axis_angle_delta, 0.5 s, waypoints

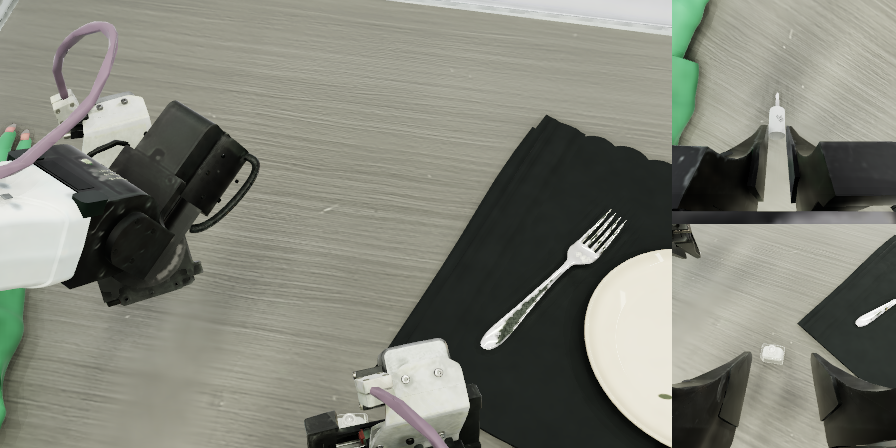R 165 29 86, 87 40 -29, 42 -91 1, 59. L 279 254 66, 55 37 -75, 54 -84 -2, 15. Camera -115 8 717, 58 11 -81, 19 -98 0

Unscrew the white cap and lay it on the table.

right position: 1.2 -3.9 3.4; rotation: -0.31 0.77 0.56 9.3; gripper: 5.8
left position: 2.2 2.9 -2.7; rotation: 0.52 -0.85 -0.02 28.1; gripper: 0.0
